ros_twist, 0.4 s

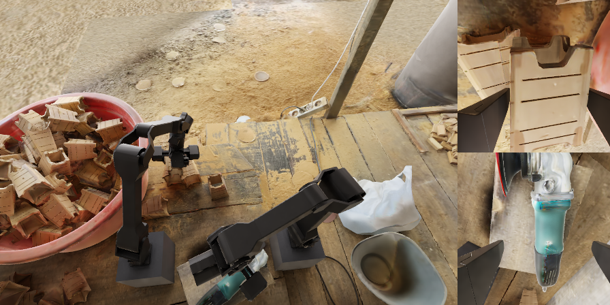R -76 -39 262, 0 -1 -100, -85 -53 1, 86. L 376 170 147, 3 25 -97, -10 96 24, 70. Camera -192 -24 1009, 56 -4 -83, -10 -99 -2

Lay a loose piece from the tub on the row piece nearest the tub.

right_twist: {linear: {x: 0.000, y: 0.000, z: 0.000}, angular: {x: 0.00, y: 0.00, z: 0.00}}
right_gripper: {position: 0.086}
left_twist: {linear: {x: 0.004, y: 0.032, z: -0.014}, angular: {x: 0.01, y: 0.02, z: 0.00}}
left_gripper: {position: 0.029}
